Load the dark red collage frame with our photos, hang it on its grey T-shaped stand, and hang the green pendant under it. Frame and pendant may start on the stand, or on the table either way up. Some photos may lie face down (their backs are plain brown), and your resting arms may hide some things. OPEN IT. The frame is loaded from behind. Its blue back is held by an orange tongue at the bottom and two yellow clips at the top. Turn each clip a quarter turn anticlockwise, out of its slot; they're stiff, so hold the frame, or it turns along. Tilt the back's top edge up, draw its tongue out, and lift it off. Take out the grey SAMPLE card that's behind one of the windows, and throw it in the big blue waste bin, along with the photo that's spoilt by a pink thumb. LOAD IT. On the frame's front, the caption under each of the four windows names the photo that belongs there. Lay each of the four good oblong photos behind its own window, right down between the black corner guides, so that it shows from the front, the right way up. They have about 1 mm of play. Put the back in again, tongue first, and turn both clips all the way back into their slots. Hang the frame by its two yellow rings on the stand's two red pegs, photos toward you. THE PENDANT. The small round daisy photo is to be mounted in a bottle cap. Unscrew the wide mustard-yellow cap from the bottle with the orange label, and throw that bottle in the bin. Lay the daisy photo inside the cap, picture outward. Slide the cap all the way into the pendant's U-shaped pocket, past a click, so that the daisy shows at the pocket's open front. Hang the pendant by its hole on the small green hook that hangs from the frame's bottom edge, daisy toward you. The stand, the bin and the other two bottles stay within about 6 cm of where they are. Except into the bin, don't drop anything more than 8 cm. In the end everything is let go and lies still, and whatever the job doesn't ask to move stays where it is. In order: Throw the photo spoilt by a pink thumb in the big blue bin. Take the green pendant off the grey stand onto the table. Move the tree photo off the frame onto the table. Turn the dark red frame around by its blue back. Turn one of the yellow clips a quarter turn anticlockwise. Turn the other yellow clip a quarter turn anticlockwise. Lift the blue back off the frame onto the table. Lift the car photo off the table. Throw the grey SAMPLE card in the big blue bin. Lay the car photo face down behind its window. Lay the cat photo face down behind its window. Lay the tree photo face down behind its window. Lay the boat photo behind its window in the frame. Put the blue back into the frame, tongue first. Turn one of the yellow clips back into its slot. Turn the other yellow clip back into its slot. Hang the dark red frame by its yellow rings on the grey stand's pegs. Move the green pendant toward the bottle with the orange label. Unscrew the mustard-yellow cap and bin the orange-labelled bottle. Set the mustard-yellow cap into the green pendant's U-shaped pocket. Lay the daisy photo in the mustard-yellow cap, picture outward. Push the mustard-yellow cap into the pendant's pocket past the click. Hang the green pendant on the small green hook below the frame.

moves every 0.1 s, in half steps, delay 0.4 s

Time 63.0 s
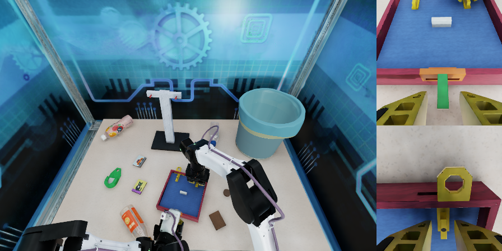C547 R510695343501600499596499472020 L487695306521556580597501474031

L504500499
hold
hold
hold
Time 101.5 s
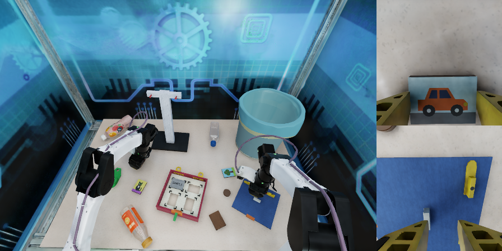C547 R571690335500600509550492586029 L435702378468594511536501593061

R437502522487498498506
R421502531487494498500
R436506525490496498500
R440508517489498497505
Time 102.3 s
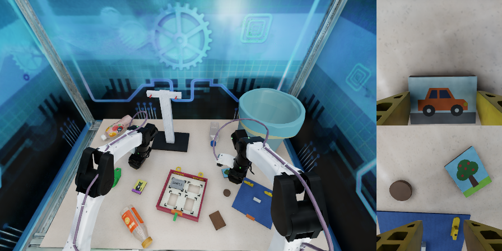C547 R551686347498600508542493590040 L435702377468594511536501593061

R433512504489498494506
R419512506489496494500
R433514504490496495500
R435516497490498492505
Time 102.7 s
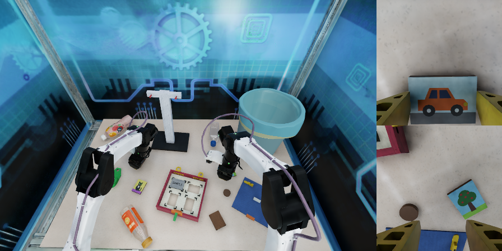C547 R540684351497600508539494592043 L435702377468594511536501593061

R434518492490498492505
R419518497490498492500
R432520494490496492500
R434522487492498491500
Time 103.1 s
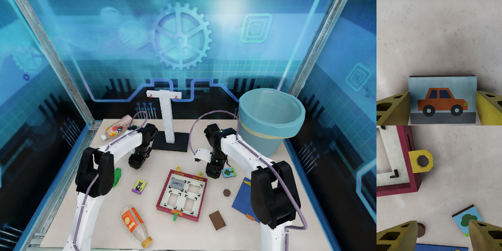C547 R528684353497600507535494594050 L435702377468594511536501593061

R436522483492498491500
R423522483492498491500
R436522485492498491500
R436526480492498491500
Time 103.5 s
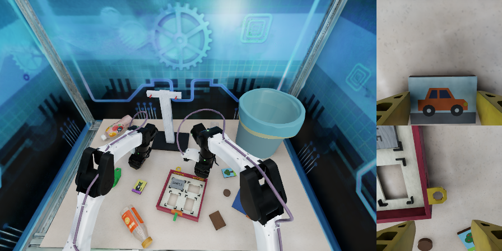C547 R516683353496600507532495595052 L435702377468594511536501593061

R438526473493498490500
R426526472493496490500
R438526476493496490500
R449534476493498490500
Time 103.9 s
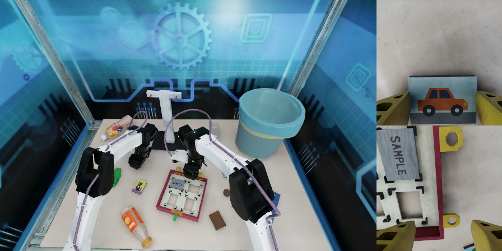C547 R504683351495600506529496596052 L435702377468594511536501593061

R464542478495500488500
R467544478495500488500
R468542483496500490500
R472536487496500490500
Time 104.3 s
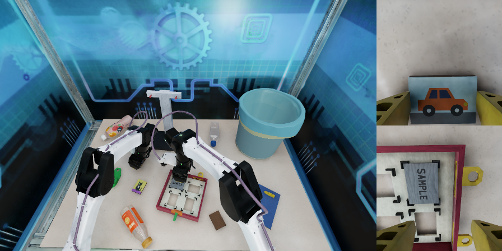C547 R493684348495600506525496597052 L435702377468594511536501593061

R483538493498500491500
R493540498498502491500
R499544499498502491500
R499550499498502491500
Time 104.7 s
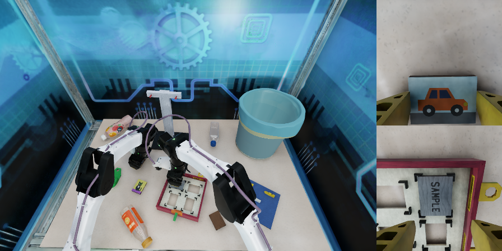C547 R488686345496600504524497597052 L435702377468594511536501593061

R497556497498500491500
R497558500499500490500
R496554501500500492500
R496548501500500492500
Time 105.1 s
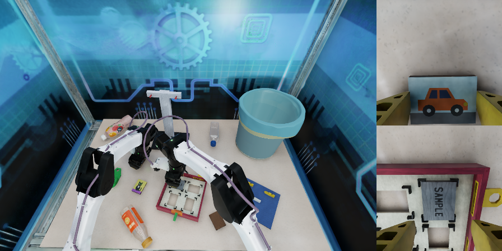C547 R487687345496600504525497597052 L435702377468594511536501593061

R496544501499500493500
R496540501499500493500
R497540500500500492500
R497540500499500490500
